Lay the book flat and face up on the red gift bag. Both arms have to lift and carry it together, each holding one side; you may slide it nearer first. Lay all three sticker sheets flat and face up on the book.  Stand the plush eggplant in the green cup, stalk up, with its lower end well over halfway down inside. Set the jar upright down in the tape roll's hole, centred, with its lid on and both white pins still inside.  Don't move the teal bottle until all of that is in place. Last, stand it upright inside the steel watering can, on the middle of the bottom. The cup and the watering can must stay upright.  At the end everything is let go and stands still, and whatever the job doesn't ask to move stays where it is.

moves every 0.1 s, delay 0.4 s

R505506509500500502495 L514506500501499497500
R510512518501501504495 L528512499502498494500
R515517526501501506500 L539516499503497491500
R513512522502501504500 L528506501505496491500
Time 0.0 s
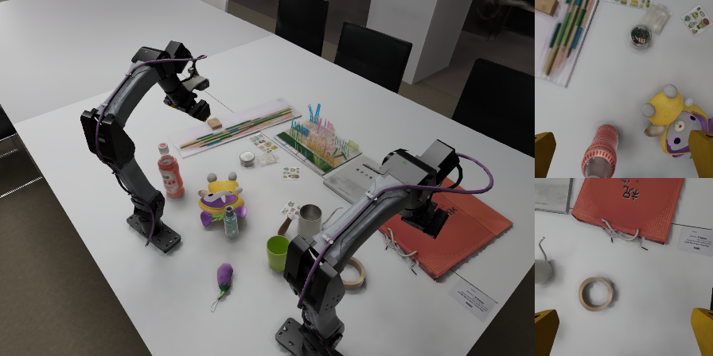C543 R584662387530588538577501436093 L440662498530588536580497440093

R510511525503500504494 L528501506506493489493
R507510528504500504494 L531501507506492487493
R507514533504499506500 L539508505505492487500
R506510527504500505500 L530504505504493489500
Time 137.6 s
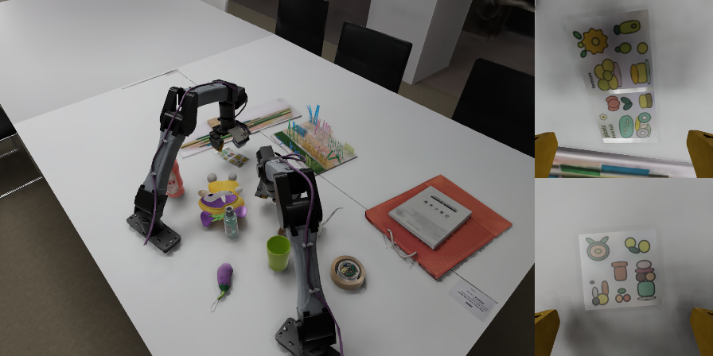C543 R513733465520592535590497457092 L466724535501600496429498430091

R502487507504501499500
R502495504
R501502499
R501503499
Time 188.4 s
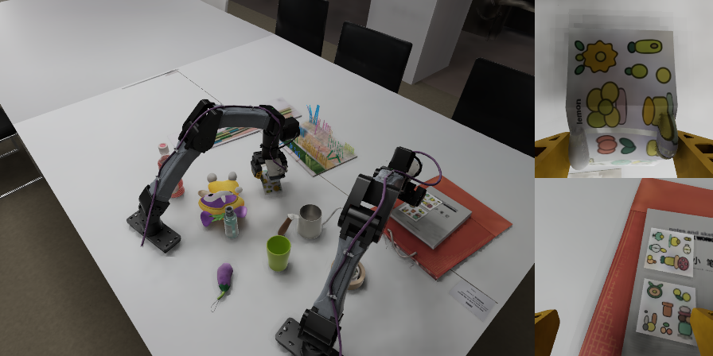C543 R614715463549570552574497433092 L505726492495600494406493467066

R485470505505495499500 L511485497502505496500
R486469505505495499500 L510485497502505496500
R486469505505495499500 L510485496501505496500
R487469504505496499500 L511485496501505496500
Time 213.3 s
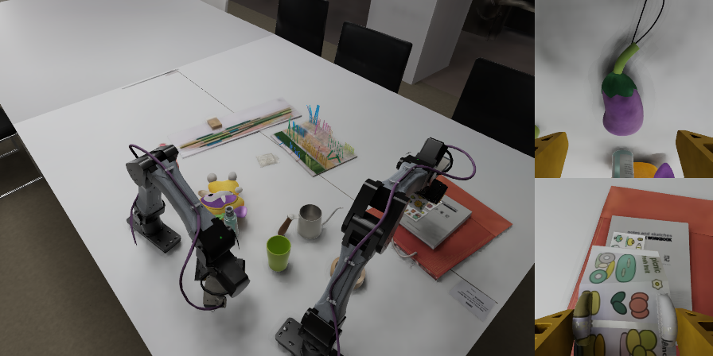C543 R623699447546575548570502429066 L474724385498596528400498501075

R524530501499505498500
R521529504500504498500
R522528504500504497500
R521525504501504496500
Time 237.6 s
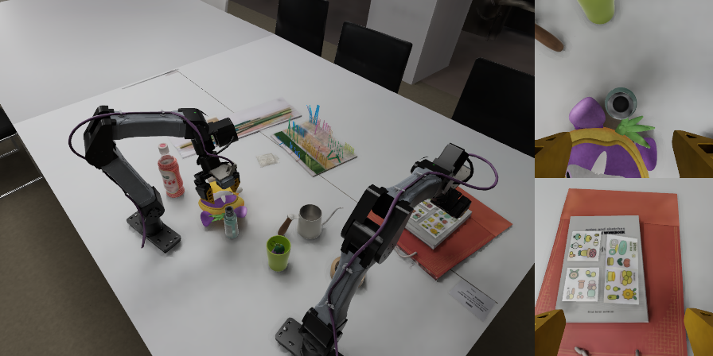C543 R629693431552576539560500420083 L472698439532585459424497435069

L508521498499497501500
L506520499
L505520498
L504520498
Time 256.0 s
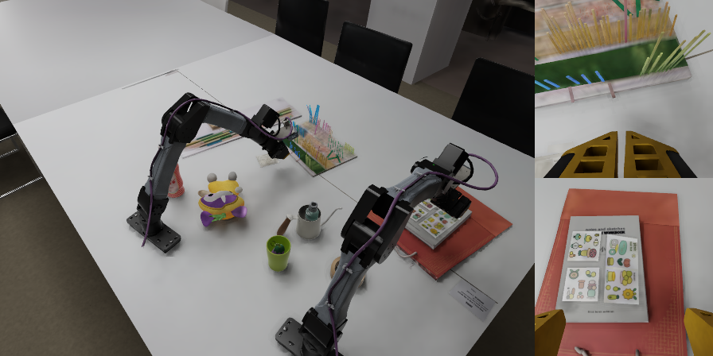C543 R629693431552576539560500420083 L519720521566570526538499407001

L506511520500493498500
L506511520500493499500
L505511517500494499500
L505510514500495500500
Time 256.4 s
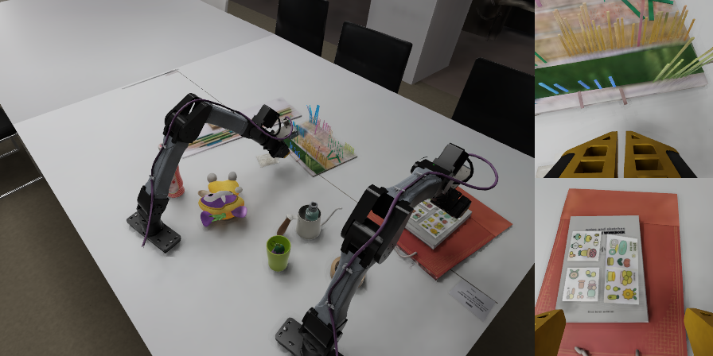C543 R629693431552576539560500420083 L520721525567569528540499408001

L504510512500495500500
L504510511500495500500
L504511511500495500500
L503511511500495500500
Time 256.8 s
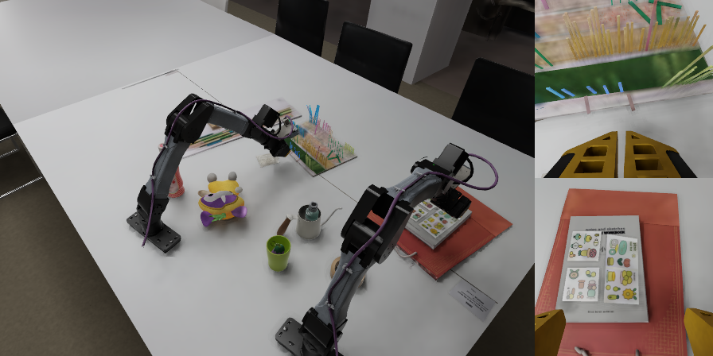C543 R629693431552576539560500420083 L520722527567568529541498409001

L502510509499496500500
L501505506500497500500
L501499504
L501497503
L501498501
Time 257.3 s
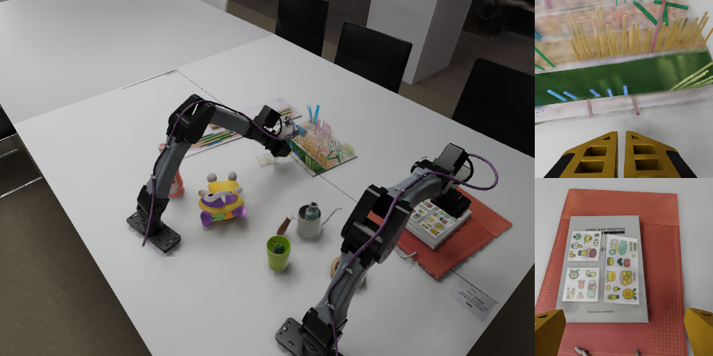C543 R629693431552576539560500420083 L521724529567568531543498410001

hold
hold
hold
L505512504
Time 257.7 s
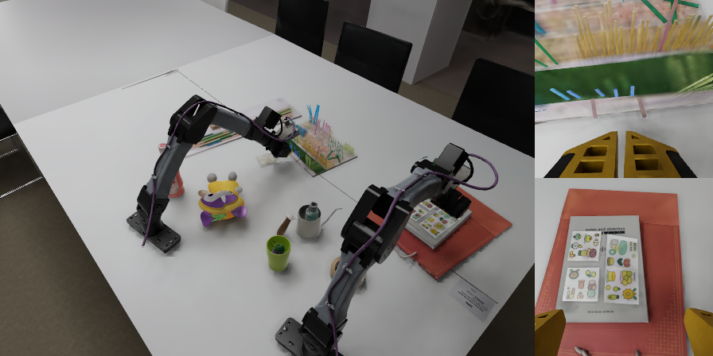C543 R629693431552576539560500420083 L521725530566568533546499411001

L509523508
L508523508
L503526503
L501522500
L501512501
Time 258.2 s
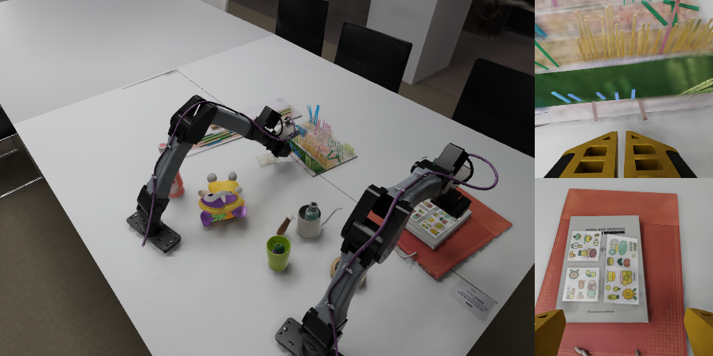C543 R629693431552576539560500420083 L522725531566567533546499411001

L500509500
L501507500
L503507501
L506507501499499501500
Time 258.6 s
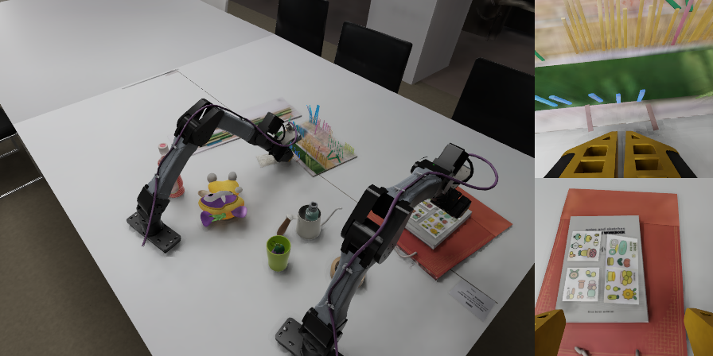C543 R629693431552576539560500420083 L524733533566568533546499411001

L509506500499498501500
L510505498498497501500
L509506497498496502500
L506508493498497503500
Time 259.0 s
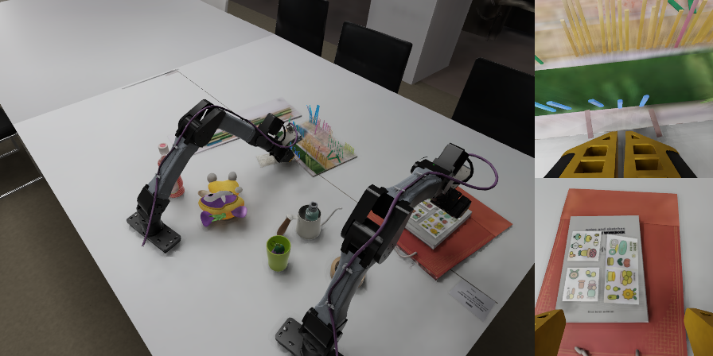C543 R629693431552576539560500420083 L525733534567567533546499411001

L506510490497498503500
L507510489497498504500
L507510490497499503500
L507509490497498503500
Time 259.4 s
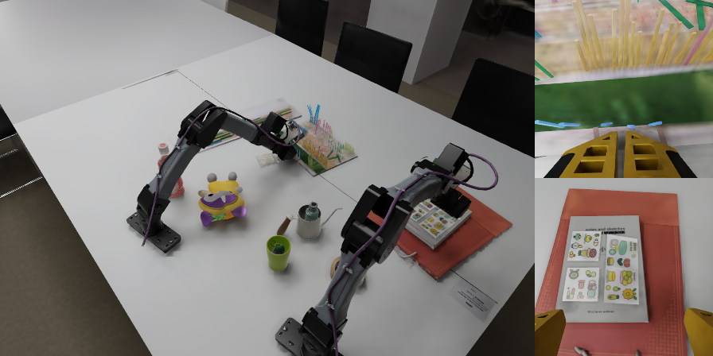C543 R629693431552576539560500420083 L527732537567565537549499413001

L507510490497498503500
L507509490497498503500
L505509490497499504500
L502509490497500504500
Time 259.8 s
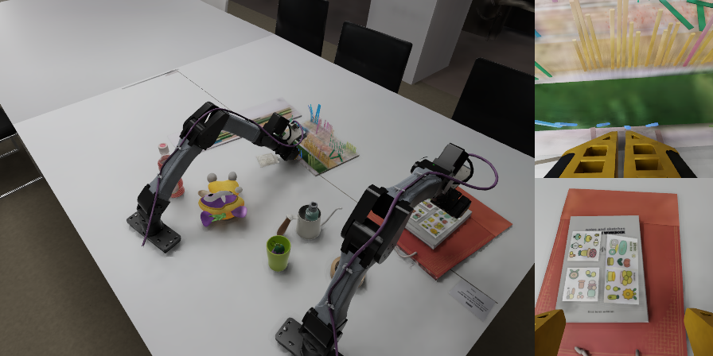C543 R629693431552576539560500420083 L529732537566565539551499414001

L500509490497501504500
L500509490497501503500
L500510490497501503500
L500510490497501504500
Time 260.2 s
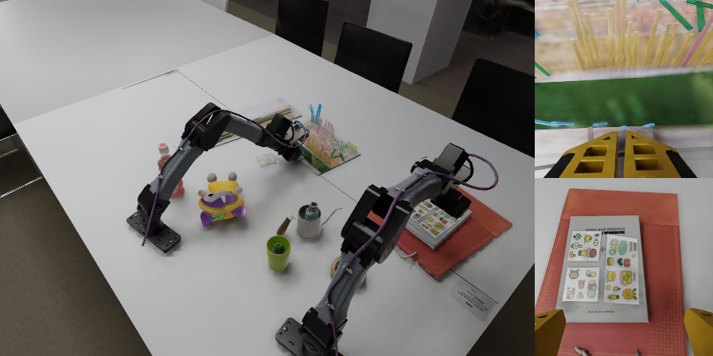C543 R629693431552576539560500420083 L531732536564565540554499416001

L499509491497501504500
L499508493498501503500
L497507495
L497507497
L497507497
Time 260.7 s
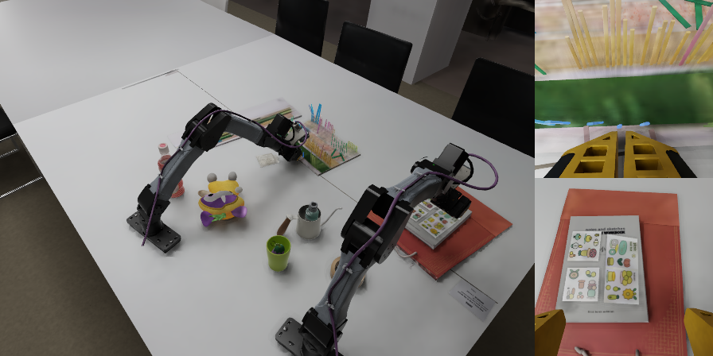C543 R629693431552576539560500420083 L531733535564566540554499416001

L497507497
L497507497
L497507497
L497507497
L497507497
L497507497
L497506497
L497506497
L497506497
L497506497
L498495498
L498483499500500500500
L498468499501500499500
L497455498502500498500
L491443495502500498500
L488432494503500496500
L496428501507500492500
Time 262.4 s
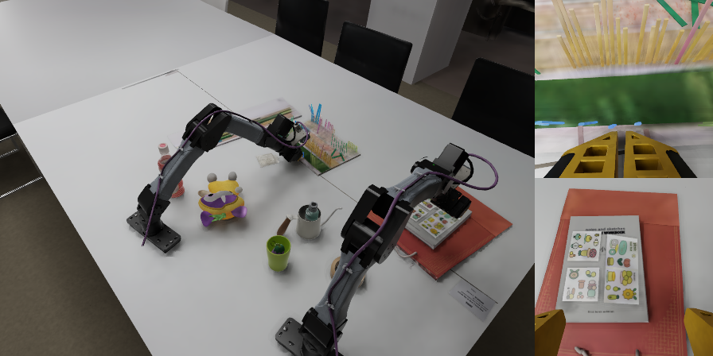C543 R629693431552576539560500420083 L532733535564566539553499415001

L505428508509500488500
L506423508511500487500
L501419503511500487500
L501423504511500487500
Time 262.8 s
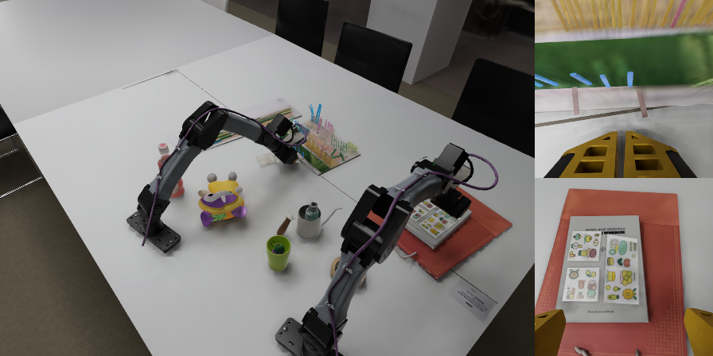C543 R629693431552576539560500420083 L526733530557575534553497416001

L507425508511500486500
L506421506512500486500
L500417501512500486500
L500421501511500486500
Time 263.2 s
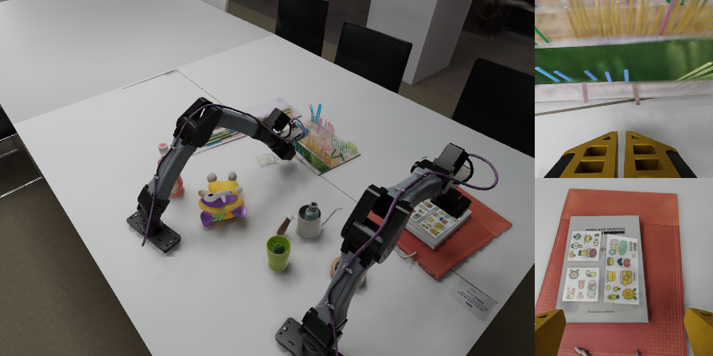C543 R629693431552576539560500420083 L524726528558574534553497416001

L505426505511500486500
L503421503512500485500
L497417497512500486500
L497420498512500486500
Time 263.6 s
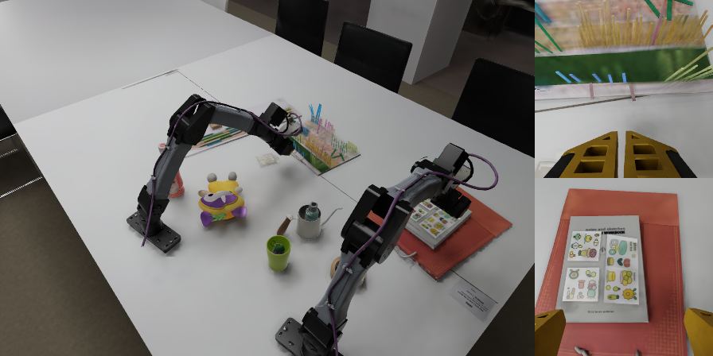C543 R629693431552576539560500420083 L522720526559572535553498415001

L503424503512500486500
L497428498511500487500
L488433490509500489500
L479436482507500492500
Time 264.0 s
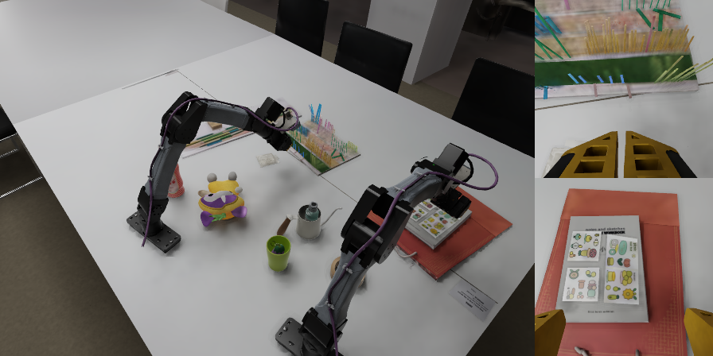C543 R629693431552576539560500420083 L519710524561570537553498415001

L479437481506500493500
L484444487506500493500
L487460490504500495500
L490470493503500497500
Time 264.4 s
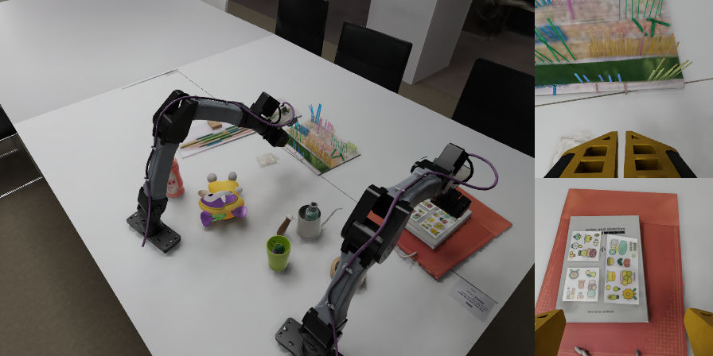C543 R629693431552576539560500420083 L516704520562569537553498415001

L492473494503500497500
L495469496505500495500
L497465498506500494500
L498462500507499493500
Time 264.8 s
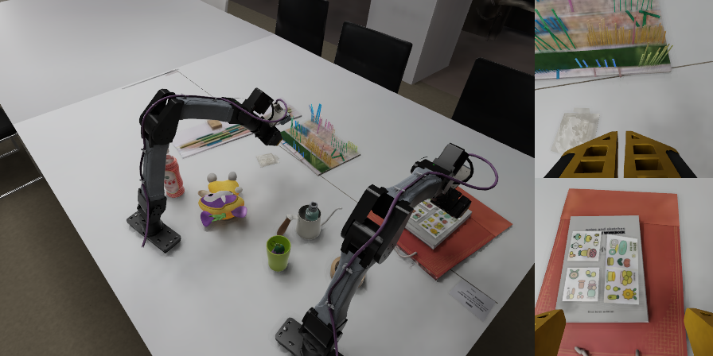C543 R629693431552576539560500420083 L510700513560572535552498415001

L500460501507499492500
L500460502507499492500
L500461502507499492500
L501461503507499491500
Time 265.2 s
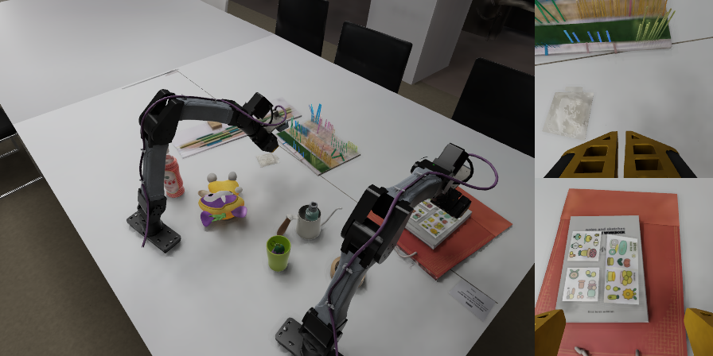C543 R629693431552576539560500420083 L507704510555578530552497414001

L502460505508499490500
L504458506508499489500
L506457508509499489500
L507456508509499489500
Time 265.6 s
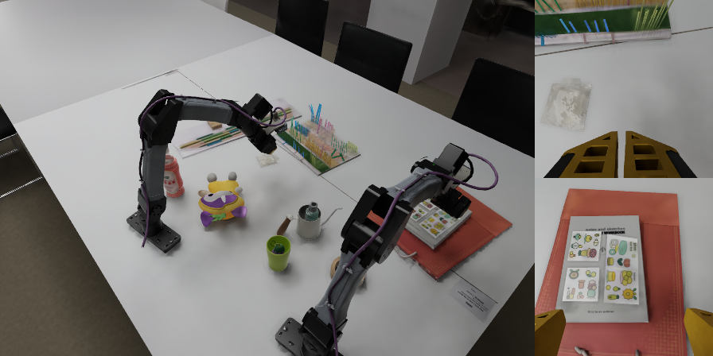C543 R629693431552576539560500420083 L505705508553580529552497414001

L507456508509499489500
L507456508509499489500
L507459508508499489500
L507467508507500491500
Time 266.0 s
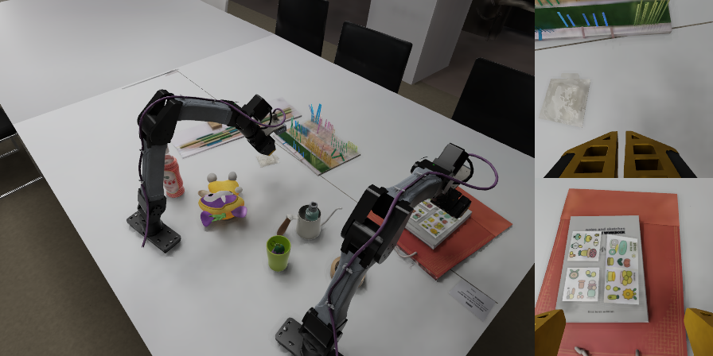C543 R629693431552576539560500420083 L504706507552581528552497414001

L508478507505500493500
L507488507503500495500
L505492506502500497500
L504494505
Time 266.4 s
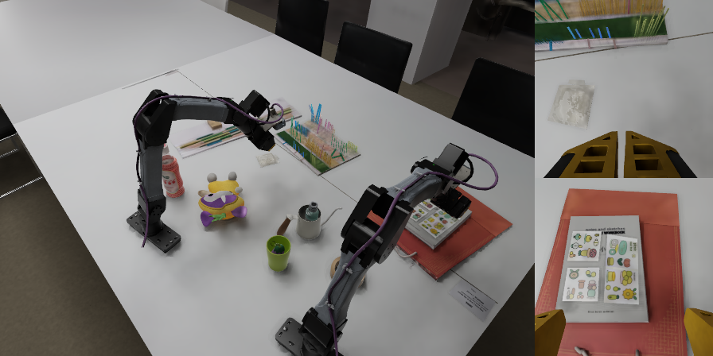C543 R629693431552576539560500420083 L504699508555577531552498414001

L503496502
hold
L500502500
L500502500
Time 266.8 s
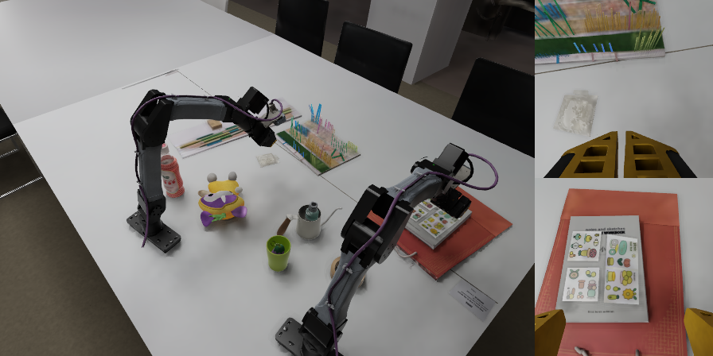C543 R629693431552576539560500420083 L505696508558574534552498414001

L500502500
L500503500
L499503499
L499504499
L499504499
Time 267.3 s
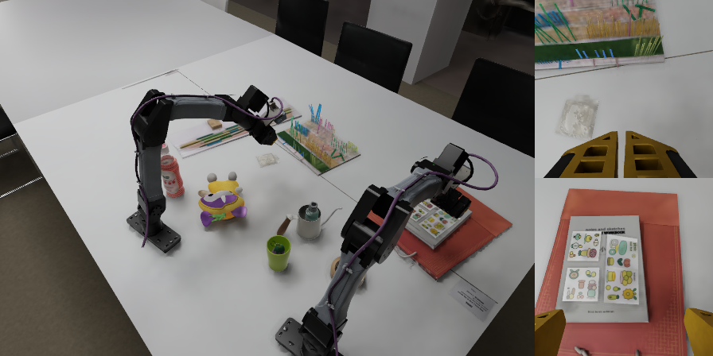C543 R629693431552576539560500420083 L506694509559573535552498414001

L499503499
L499503499
L499504499500500501540
L499503500500500501540
L499503500499500501540
L499503500499500501540
L500503499499500501540
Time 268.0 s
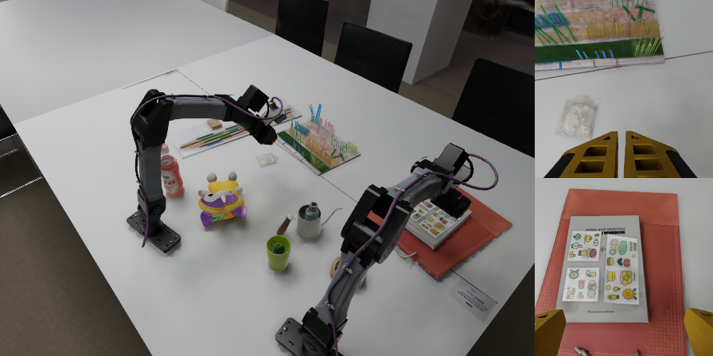C543 R629693431552576539560500420083 L506694509560573535552499414010

L500503499499500501525
L499503499499500501510
L499503500
L499503500
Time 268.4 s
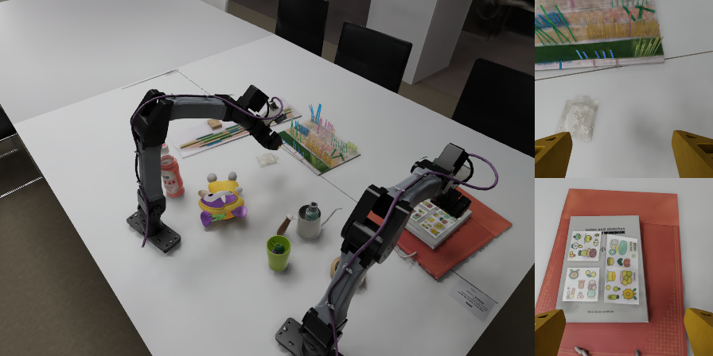C543 R629693431552576539560500420083 L506694509560573535552499414076

L499503499
L500503499
L500503499
L499502500
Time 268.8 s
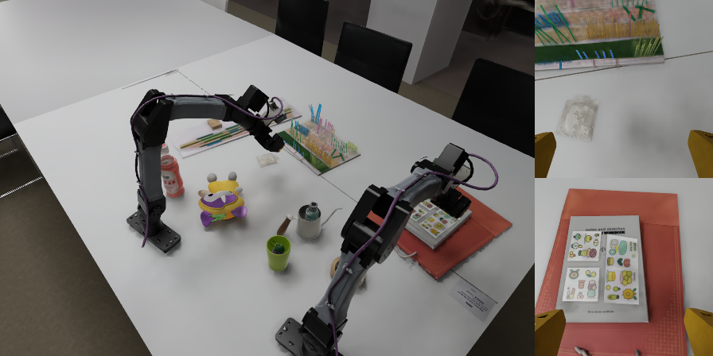C543 R629693431552576539560500420083 L506694509559573535552498414093

hold
hold
hold
hold
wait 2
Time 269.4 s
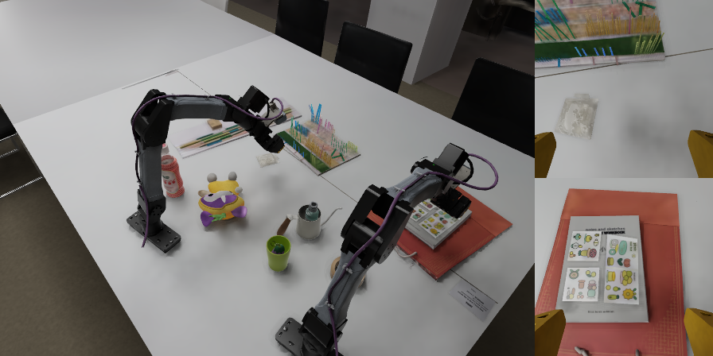C543 R629693431552576539560500420083 L506695509559573534552498414093

hold
hold
hold
hold
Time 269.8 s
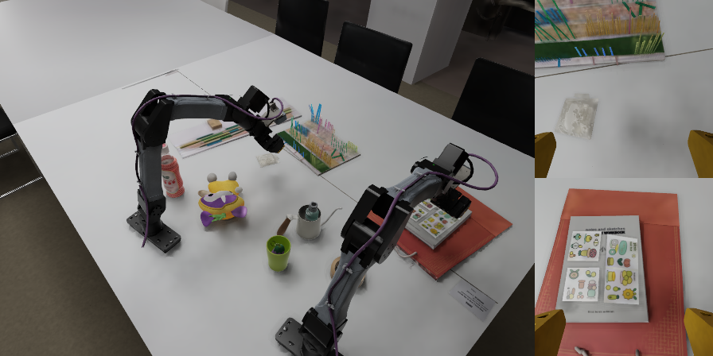C543 R629693431552576539560500420083 L506695509559573534552498414093

hold
hold
hold
hold
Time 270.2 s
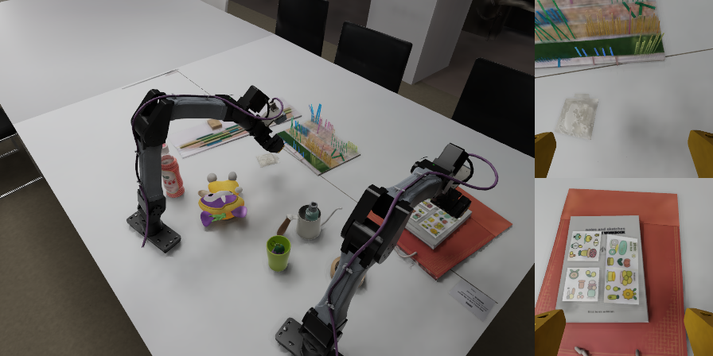C543 R629693431552576539560500420083 L506695509559573534552498414093

hold
hold
hold
hold
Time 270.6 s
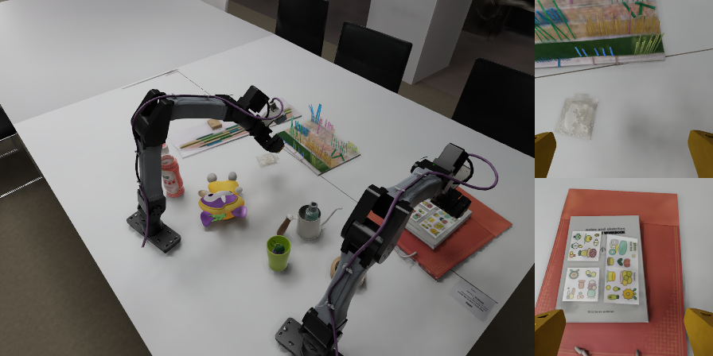C543 R629693431552576539560500420083 L506695509559573534552498414093

done
